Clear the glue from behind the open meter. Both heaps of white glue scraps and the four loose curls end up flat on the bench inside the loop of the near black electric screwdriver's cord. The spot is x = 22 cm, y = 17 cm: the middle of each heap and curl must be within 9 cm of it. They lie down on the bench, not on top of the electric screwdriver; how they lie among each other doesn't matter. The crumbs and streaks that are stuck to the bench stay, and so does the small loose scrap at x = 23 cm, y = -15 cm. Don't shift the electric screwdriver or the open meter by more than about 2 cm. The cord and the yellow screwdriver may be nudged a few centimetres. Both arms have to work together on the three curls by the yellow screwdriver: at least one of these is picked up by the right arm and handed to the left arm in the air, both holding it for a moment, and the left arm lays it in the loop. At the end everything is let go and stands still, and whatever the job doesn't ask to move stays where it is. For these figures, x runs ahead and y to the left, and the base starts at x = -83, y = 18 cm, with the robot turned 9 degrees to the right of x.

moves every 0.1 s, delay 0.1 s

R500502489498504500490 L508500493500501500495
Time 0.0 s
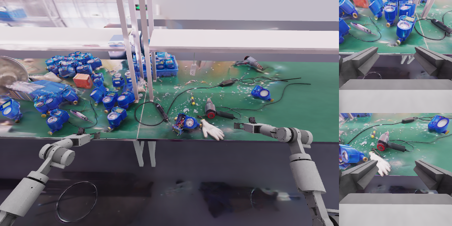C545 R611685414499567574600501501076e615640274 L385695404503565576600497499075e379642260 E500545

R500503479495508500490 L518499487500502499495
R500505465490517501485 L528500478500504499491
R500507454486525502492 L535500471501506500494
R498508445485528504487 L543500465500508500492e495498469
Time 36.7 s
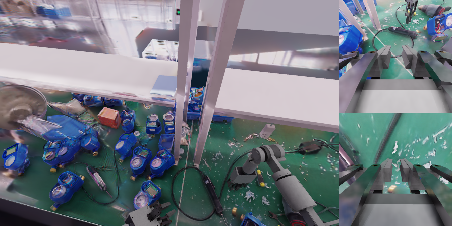C545 R585729335501600501600499499017e611640264 L498696302561565545559500419024e374635233 E500545

R493491503
R487483505500501500500
R478480508500502500500
R470479509500502501500
R462487510500503501500
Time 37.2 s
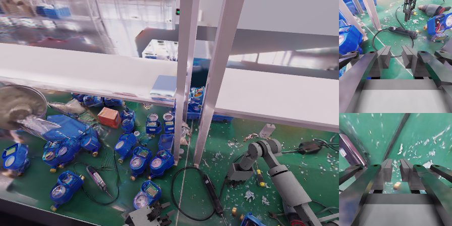C545 R579722337500600500600500495017e607639267 L498696302561565545559500419024e374635233 E500545

R457495509500503500500
R454498503500502500500
R454499499500503500500
R455501493500503500500
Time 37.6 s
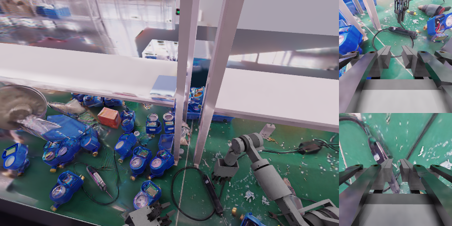C545 R561720339500600500600500490016e594638272 L498696302561565545559500419024e374635233 E500545

R455502488501503500500
R462506486500503500500
R468510486500502500500e488498498
R478515491500503500500e497500501
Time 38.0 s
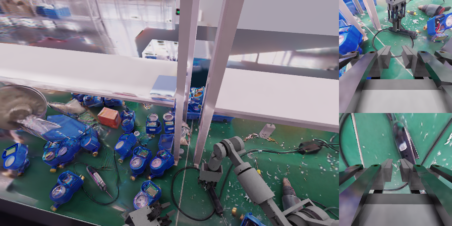C545 R543722334500600500599500485016e583637271 L498696302561565545559500419024e374635233 E500545

R488518495500503500500
R493518497
R496517497500502500500
R497513498
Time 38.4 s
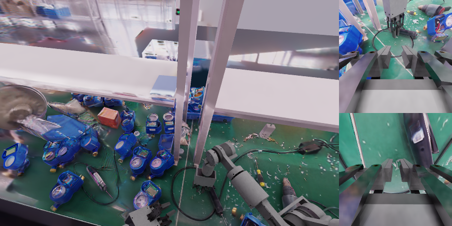C545 R539729332501600500598500481015e582637271 L498696302561565545559500419024e374635233 E500545

R499510499500500500495e508501507
R499507500500500500495e511501509
R500500500500500500495
R500500500500500500495
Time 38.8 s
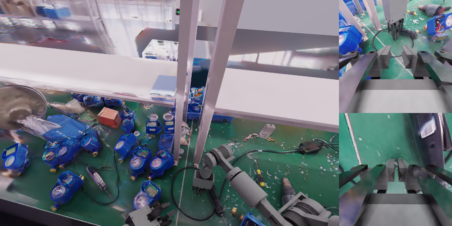C545 R537733331500600500598500480006e584637273 L498696302561565545559500419024e374635233 E500545

R500502500500500500495
hold
hold
hold
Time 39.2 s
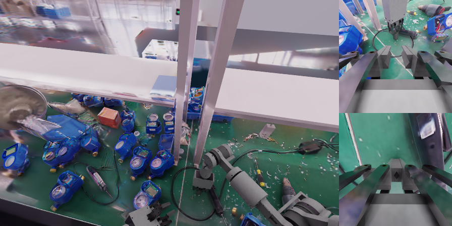C545 R537733331500600500598500480000e584637273 L498696302561565545559500419024e374635233 E500545

R500500499500500500530
R500500499500500500530
R500500500500500500524
R500500500500500500506
hold
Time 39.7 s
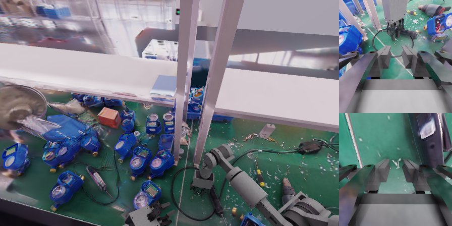C545 R537733331500600500598500480029e584637273 L498696302561565545559500419024e374635233 E500545

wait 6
R501492500
R501485501
R508474502500502500500
R515464503500504500500
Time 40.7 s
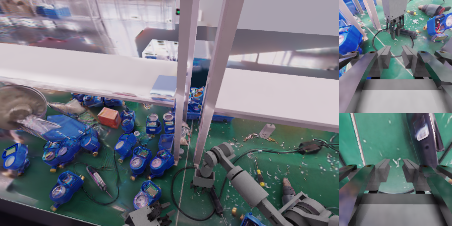C545 R538728332500600501598500480029e585637273 L498696302561565545559500419024e374635233 E500545

R538476507500505500495e529504503
R558490511500505500495e542505502
R567499513500505499493
R566502513500505500500
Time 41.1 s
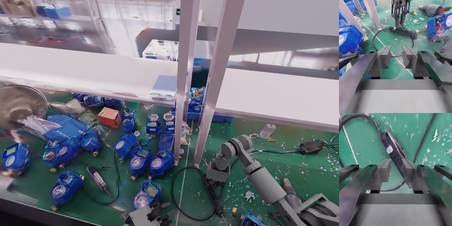C545 R556719335500600501596500473024e597639273 L498696302561565545559500419024e374635233 E500545

R559507511500506500500
R552511509500506500500
R536513507500504500500
R524515504
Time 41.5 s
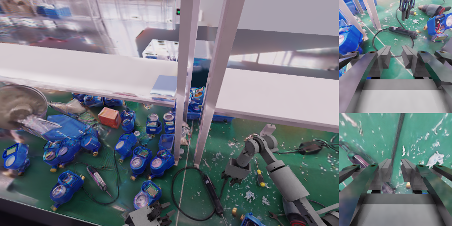C545 R580722340500600501594500465022e611639271 L498696302561565545559500419024e374635233 E500545

R511514502
R503513501
R501507500
hold
